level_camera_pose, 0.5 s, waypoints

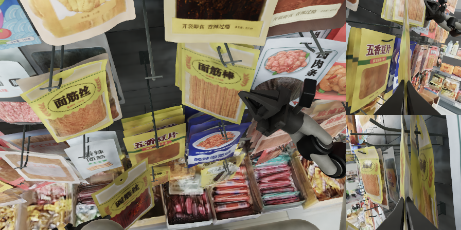R 153 543 354, -87 -32 36, 34 12 93, 3. L -167 787 142, 70 -27 67, 63 -22 -75, 2. Camera 1689, 0 87 48, 100 0 0
R538636338413468536534512593003 L458697286570473567563478425002

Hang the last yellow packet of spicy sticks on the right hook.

R537637341414465537537508593017 L466680286574466558550469419000
